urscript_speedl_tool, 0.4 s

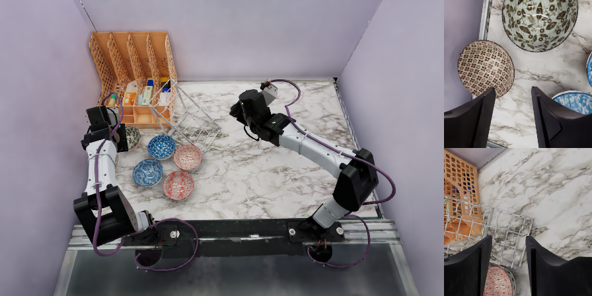R 66 710 568, -14 47 87, 82 54 -16, 44. L -402 796 458, -30 80 52, 95 19 25, 47. Camera 941, 0 87 50, 100 0 0

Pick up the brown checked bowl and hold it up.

speedl(in_tool([0.038, -0.045, 0.052, -0.13, 0.49, 0.50]), a=5) # right
rq_move(139) # right
speedl(in_tool([-0.023, -0.023, 0.022, 0.06, -0.05, 0.03]), a=5) # left
rq_move(127) # left
